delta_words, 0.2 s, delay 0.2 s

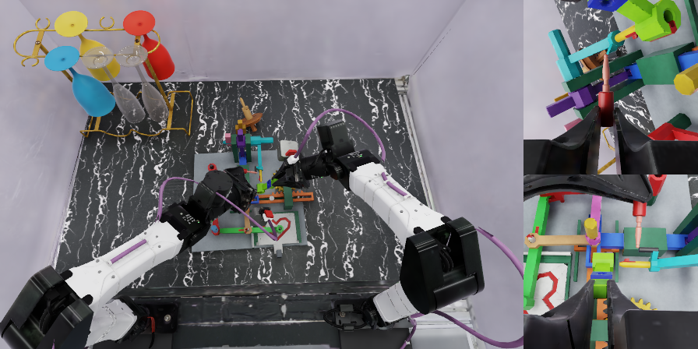R 46 698 259, -91 40 -7, -7 1 100, 12. L -48 701 282, 53 58 62, -33 81 -48, 13. Camera 839, 1 93 37, 100 -1 0

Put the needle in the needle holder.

R right 0 tipaway 0 close 12 L right 16 up 11 away 9 tipaway 3 cw 1 tipright 1 close 13
